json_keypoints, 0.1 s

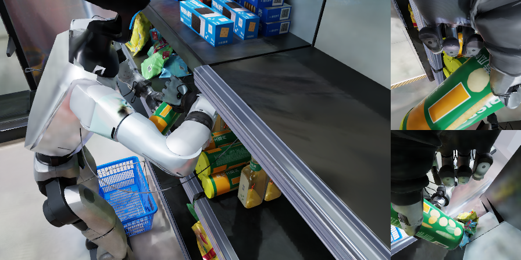R 202 42 253, 27 65 -71, 68 -65 -34, 62, tips -12 -55 142, -11 -144 140, 8 -81 91, 21 -85 88, 33 -90 77. L 187 121 175, -6 -91 41, 53 -38 -76, 59, tips -44 79 113, -36 159 109, -15 99 72, 1 101 74, 16 98 65. Camera 59 -638 710, 21 75 -63, 96 -27 0
{"right": {"points": [169.5, -36.1, 337.7, 173.9, 69.0, 266.8, 230.2, 15.8, 239.1], "thumb": [-12.2, -54.9, 142.3], "index": [-11.4, -143.7, 139.6], "middle": [7.8, -81.2, 90.9], "ring": [20.5, -84.6, 88.0], "little": [32.9, -89.5, 77.0]}, "left": {"points": [193.6, 230.1, 125.9, 207.6, 106.1, 145.4, 166.1, 135.7, 205.2], "thumb": [-43.6, 78.7, 112.6], "index": [-35.6, 158.9, 108.8], "middle": [-15.2, 98.9, 71.8], "ring": [1.2, 101.1, 73.6], "little": [15.6, 98.2, 65.3]}}

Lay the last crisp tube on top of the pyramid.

{"right": {"points": [160.0, -31.8, 333.0, 154.5, 72.8, 260.7, 217.0, 22.3, 232.9], "thumb": [-11.9, -55.7, 142.5], "index": [-11.1, -143.1, 139.8]}, "left": {"points": [191.4, 224.6, 121.4, 207.6, 106.7, 155.8, 176.6, 131.6, 201.8], "thumb": [-43.7, 78.4, 112.5]}}
